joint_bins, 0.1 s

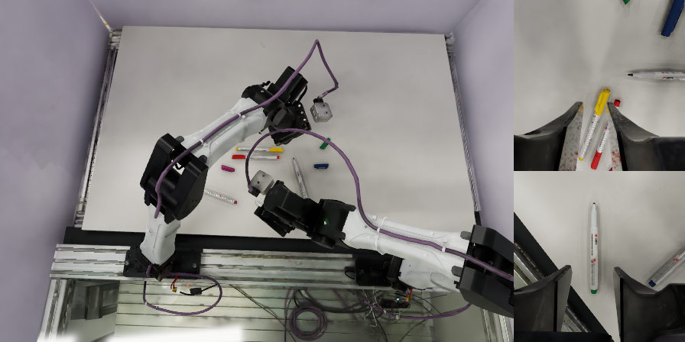R joints 68 86 49 -19 6 9, 141 4 70, 31 47 -83, 84 -54 1, 44. L joints -38 122 99 -44 15 30, 357 -16 75, 14 -45 -88, -95 -31 1, 28. Camera 3 47 880, 29 2 -96, 4 -100 -1

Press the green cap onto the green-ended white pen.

128 128 128 128 128 128 136 122 133 134 130 118 111 87
